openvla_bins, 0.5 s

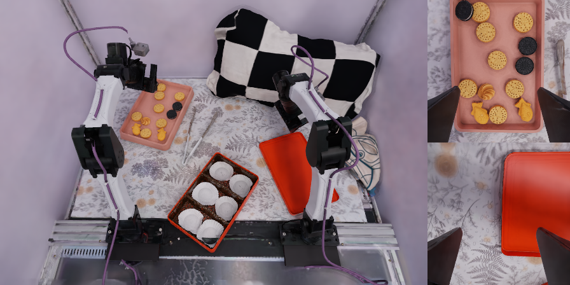R 298 -86 1030, 44 31 85, 33 82 -47, 89. L -266 -226 999, 25 -24 94, 95 25 -18, 89. Camera 971, -2 -50 -86

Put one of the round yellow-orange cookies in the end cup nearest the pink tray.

128 128 128 129 129 128 255 128 128 128 128 128 128 253
